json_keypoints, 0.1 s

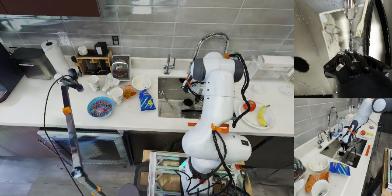R 591 -100 43, 3 -7 -100, -99 14 -4, 31. Camera -267 249 1131, 62 5 -78, 8 -100 0
{"arm": {"points": [587.9, -92.0, 162.3, 616.8, -103.5, 43.6, 566.2, -96.4, 41.6]}}

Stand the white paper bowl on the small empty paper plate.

{"arm": {"points": [569.2, -54.0, 213.9, 597.2, -61.2, 94.6, 549.6, -41.4, 93.4]}}
